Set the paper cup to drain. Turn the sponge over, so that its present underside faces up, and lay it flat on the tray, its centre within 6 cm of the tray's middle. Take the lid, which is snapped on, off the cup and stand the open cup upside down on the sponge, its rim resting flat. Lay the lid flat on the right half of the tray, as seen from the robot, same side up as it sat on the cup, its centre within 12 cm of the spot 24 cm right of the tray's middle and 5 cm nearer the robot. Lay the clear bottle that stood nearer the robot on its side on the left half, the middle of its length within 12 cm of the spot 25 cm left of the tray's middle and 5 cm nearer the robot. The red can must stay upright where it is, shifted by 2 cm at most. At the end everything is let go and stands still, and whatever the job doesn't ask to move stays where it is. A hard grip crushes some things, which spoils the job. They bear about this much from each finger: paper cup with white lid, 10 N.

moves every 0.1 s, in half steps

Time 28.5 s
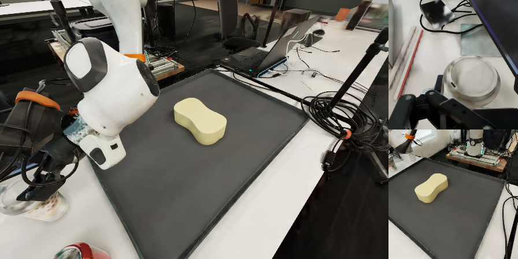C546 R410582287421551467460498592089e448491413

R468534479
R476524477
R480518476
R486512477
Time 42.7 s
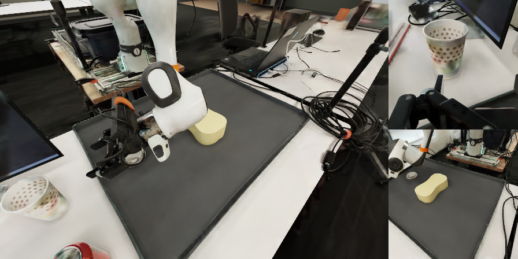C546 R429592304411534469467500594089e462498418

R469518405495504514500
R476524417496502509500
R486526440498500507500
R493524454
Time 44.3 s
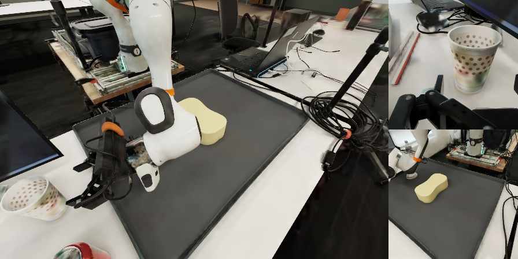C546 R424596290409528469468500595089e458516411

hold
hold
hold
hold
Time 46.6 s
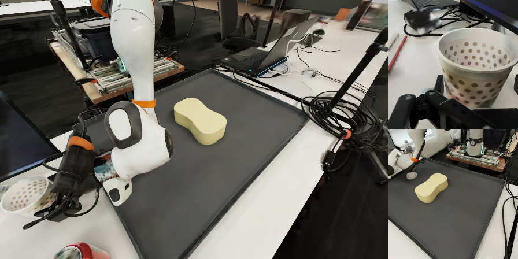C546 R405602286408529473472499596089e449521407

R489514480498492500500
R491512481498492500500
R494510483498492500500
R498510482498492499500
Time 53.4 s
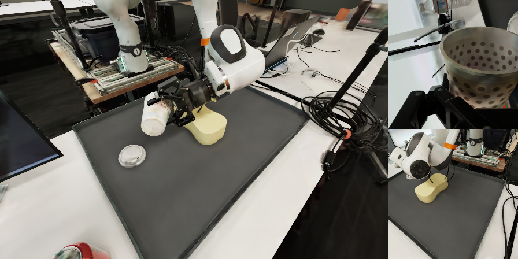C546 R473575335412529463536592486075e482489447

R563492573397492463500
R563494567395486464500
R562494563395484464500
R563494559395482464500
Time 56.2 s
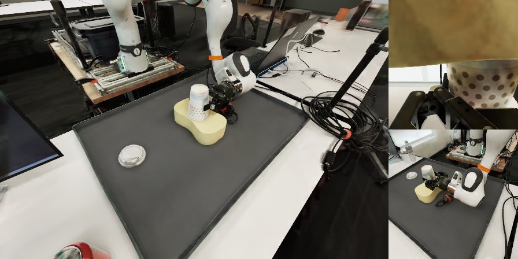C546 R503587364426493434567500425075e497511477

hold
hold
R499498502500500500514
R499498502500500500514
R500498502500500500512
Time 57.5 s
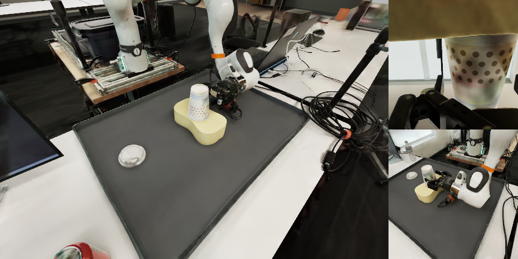C546 R508583369426492434567497426089e497510480

R546438561510504498500
R526416564513506493500
R507402564516510490500
R471386558519512485500
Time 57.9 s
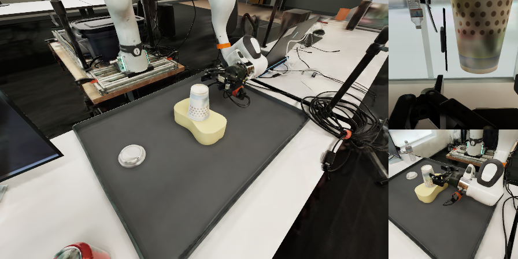C546 R514571378424495436564496424089e495502484

R439380554522514482500
R401390540524514480500
R376406530526516479500
R348432510527514477500
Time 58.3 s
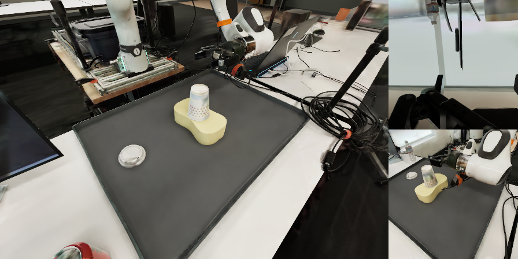C546 R504554382418505443556495418089e487483486

R331454491527514475500
R323474475526510473500
R320486463524506472500
R325504458520504473500
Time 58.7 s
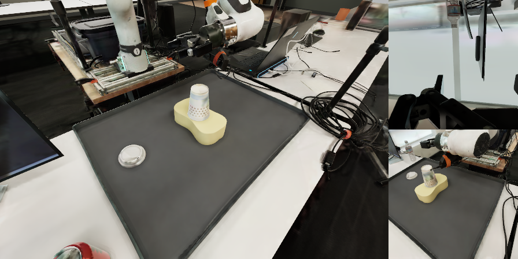C546 R479546377413517454546497411089e474465481

R333520454518502473500
R341542446517500475500
R350558439513498478500
R357570434512496481500
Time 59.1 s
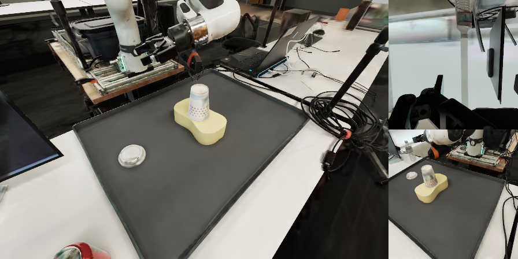C546 R454549368412527460541499409089e462456472

R359574429508496484500
R363576426507496486500
R366576423505496488500
R368574423505496488500
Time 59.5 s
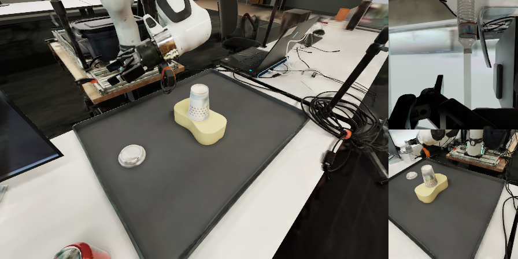C546 R432559357414534463540500408089e460456464

R370572420504496491500
R377568425503496495500
R382564428503496497500
R393558433501494498500
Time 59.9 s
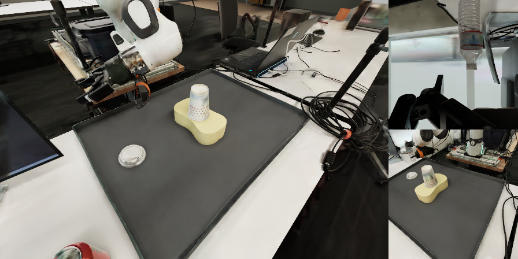C546 R411569347414538465538500407089e461460454

R402550433500492500500
R417542438500492500500
R427536444500492500500
R448528453500492500500
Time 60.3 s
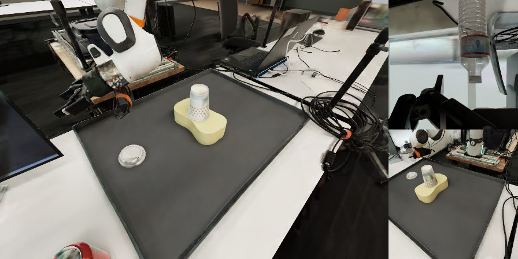C546 R397575341414538466537500407089e463466446

R464522459500492500500
R484514469500492500500
R496510476500492500500
R504508483500492500500
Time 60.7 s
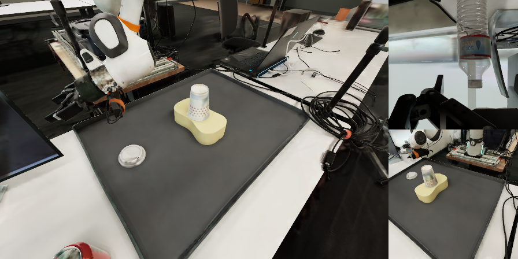C546 R393576338414537465537500407089e464469443

R505508486501492498500
R505508486501492498500
R505508488501492498500
R502506491501494498500
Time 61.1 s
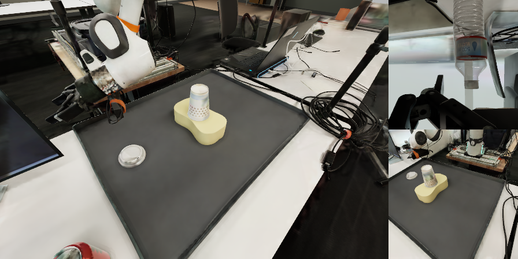C546 R394576337415537463539500408089e464469443

R499504494
R499504496
hold
hold
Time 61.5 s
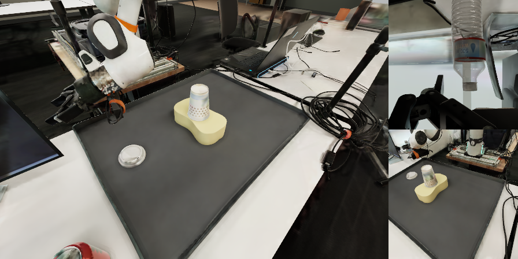C546 R394577336415538463540500409089e464469442

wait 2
R493504498500502500500
R486508493500504500500
R465518482500512500500
R448528473500518500500
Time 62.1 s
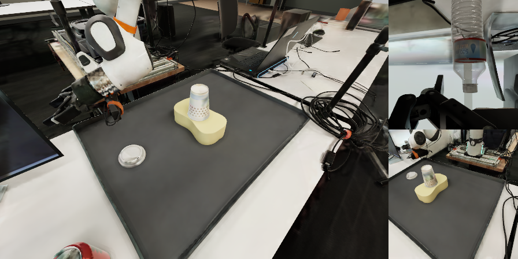C546 R391578335415538464538499408089e463471440

R437536468500520500500
R432540465502522501500
R439538467505516503500
R446534472505512503500
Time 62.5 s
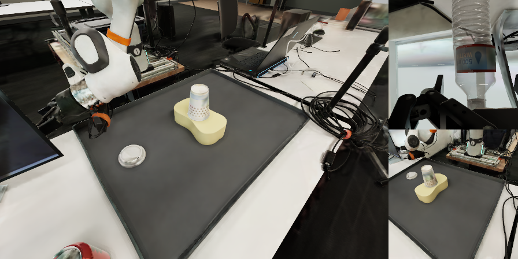C546 R381583331412537472530498404089e461477431

R454530478504506501500
R459528483504504501500
R462524487
R464522488
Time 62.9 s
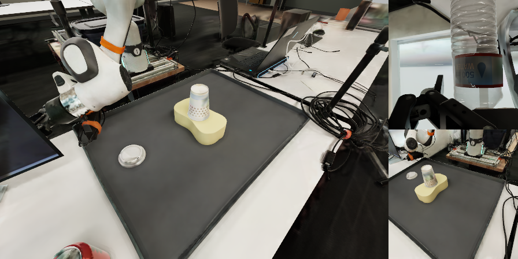C546 R374586328411537473528499404089e460482426

R473518490
R480514493
R490508494
R497504497
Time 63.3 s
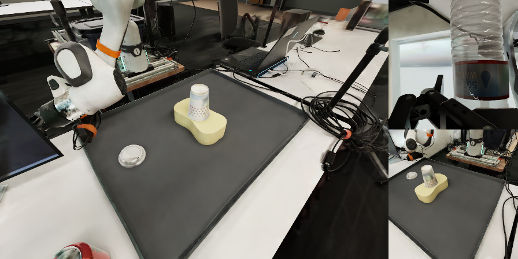C546 R370588327411537474528499404089e460485424

R502502500504500499460
R504502501504500499460
R504502501504500499460
R505502503504502499463
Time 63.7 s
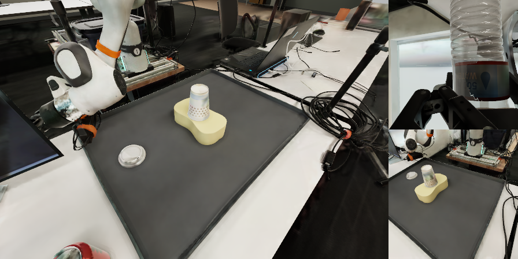C546 R370588327411537474528499404063e460485424

R505502503504502499473
R503502503502502500481
R503492505502502500481
R505484505502502500481
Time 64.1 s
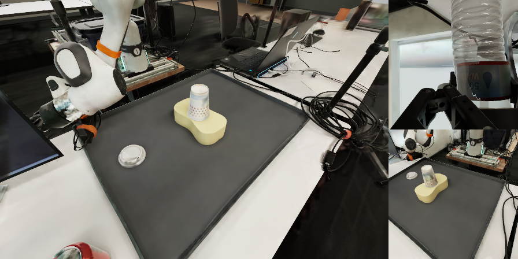C546 R371588326411538474528500404059e460484424

R516460508
R526436512
R544412520
R557396532
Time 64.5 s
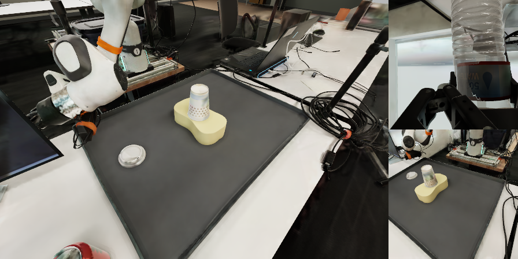C546 R374582324411537473529499404059e460481426

R555410542
R549430548
R528456547503504497490
R510476543504504499490
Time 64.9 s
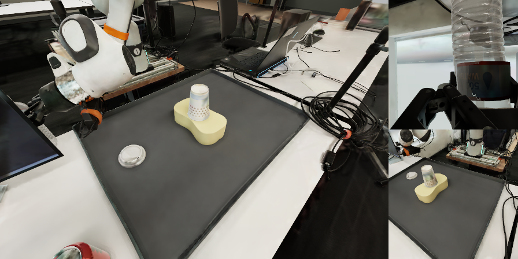C546 R382573325412537472530499404059e460474432

R499484537504504499490
R495488532
R496486528
R498486527
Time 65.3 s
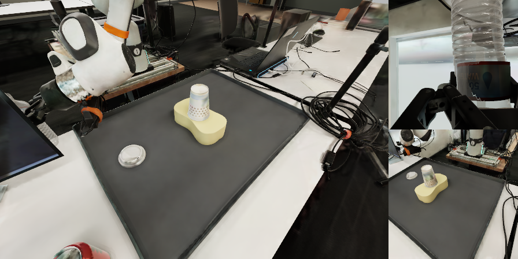C546 R381573327411538473529500404059e459473433

R499486523
R502488516
R502492508
R500496502
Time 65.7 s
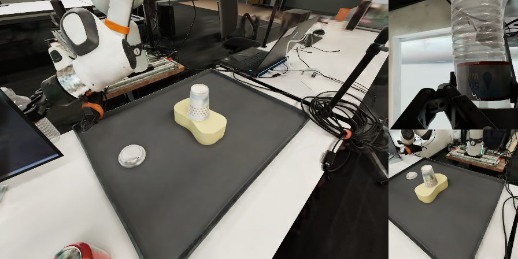C546 R381571330411538475528500404059e459470435

hold
R497500497
R499500494
R499500494
R499500494
R499500494
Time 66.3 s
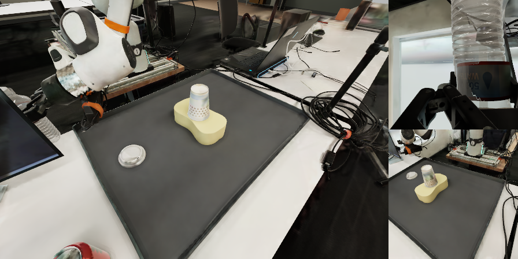C546 R381571330411538475528501404059e458470436

R499500496
R499500496
R499500496
R511498503500500500490
R523494511503498497490
R555484532509492494490
R582474552516488488490
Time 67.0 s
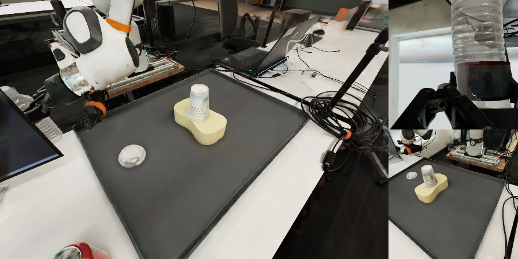C546 R385570331412538473530502405059e458468438

R614464580524484480490
R633458600529482475490
R643456614532480470490
R644458620535478467490
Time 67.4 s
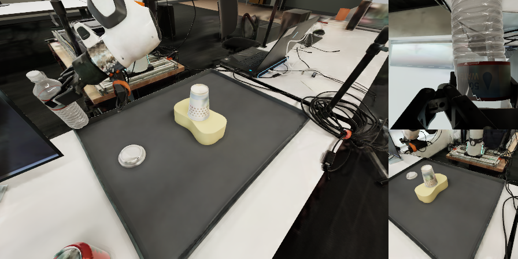C546 R405563341417547470539511408059e451456450

R642466622537476466490
R642472622539476464490
R644482622541476464490
R647490623541476464490
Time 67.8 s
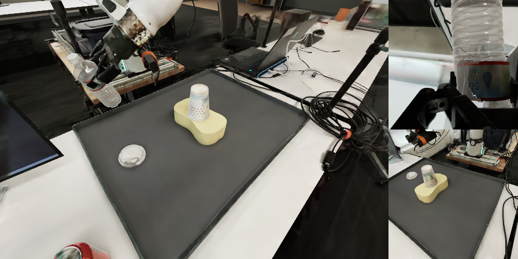C546 R427558355428562469552520417059e433446461

R649498623543474463490
R648502621543474465490
R648506619543474467490
R647506617542474469490
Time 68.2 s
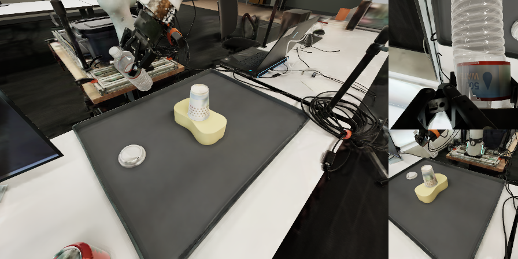C546 R450558371443578474567525430059e421443465

R647506615542474469490
R646504613542474469490
R645502609542476471490
R648498602540476470490
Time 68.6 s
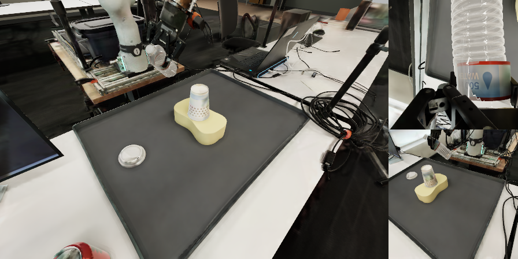C546 R472559388457589484579528446059e420443467

R652506593540474470490
R654514586540474470490
R656536574540472468490
R656558559538472470490
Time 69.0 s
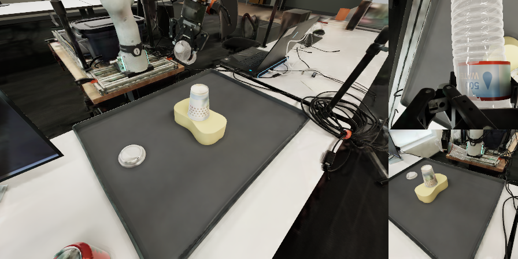C546 R493561404474596500590525465059e424443468

R656582543536472471490
R656600532536472471490
R658612524534472471490
R657618518535472473490
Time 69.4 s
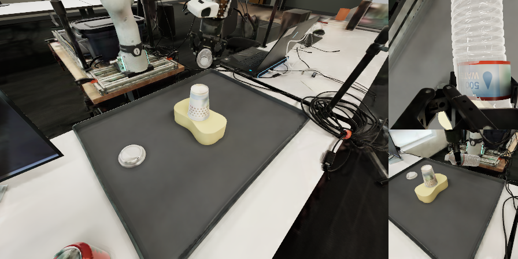C546 R514572415488597519598515485059e442447468

R651624511533474474490
R645626506531474474490
R626630501525480477490
R609632501521486483490
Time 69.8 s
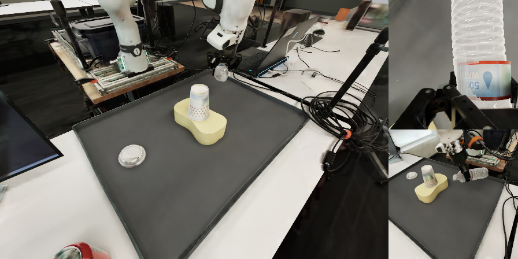C546 R533588419496594533600504500059e462457466

R583628496514492488490
R564624493509498494490
R549610488505502495490
R539598484501504496490
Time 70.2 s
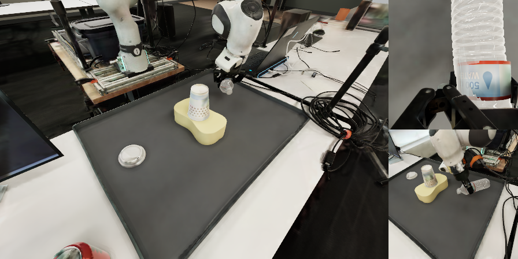C546 R540604421496592538600502505059e474468462

R531578482499506496490
R524562482499506496490
R521546483499506494490
R519536483499506494490
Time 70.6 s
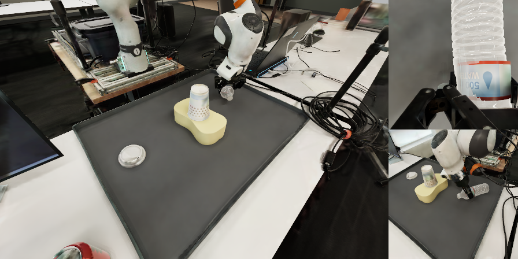C546 R542611421495592538600502506059e478473461

R515528484499508494490
R515524486499508494490
R513524487499508494490
R513524487499508494490
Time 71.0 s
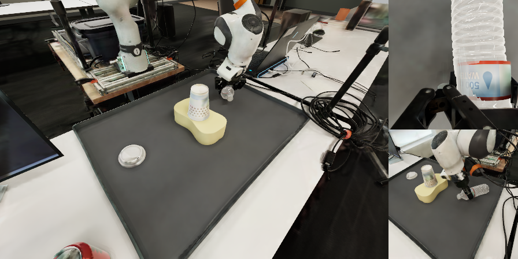C546 R542611421496593538600502506059e478473461

R511524487501508496490
R507520488499506496490
R506514490
R505508497
